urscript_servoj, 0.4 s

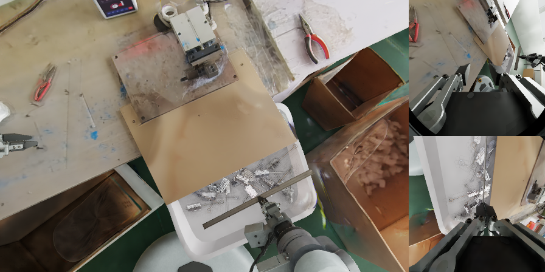R joints -50 23 12 144 -27 -29 -80, 336 -182 79, 42 20 -89, 79 39 47, 2. L joints -79 -27 136 -75 -98 41 63, 481 374 161, 18 -71 -68, -38 -69 62, 45. Camera 391 -42 918, 13 0 -99, 0 -100 0
servoj([-0.8697, 0.4019, 0.2140, 2.5046, -0.4736, -0.5010, -1.3984]) # right
rq_move(249) # right
servoj([-1.3726, -0.4711, 2.3741, -1.3113, -1.7088, 0.7073, 1.0978]) # left
rq_move(138) # left

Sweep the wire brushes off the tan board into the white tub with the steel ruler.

servoj([-0.7584, 0.5096, 0.0918, 2.4731, -0.5556, -0.4817, -1.4432]) # right
rq_move(255) # right
rq_move(135) # left
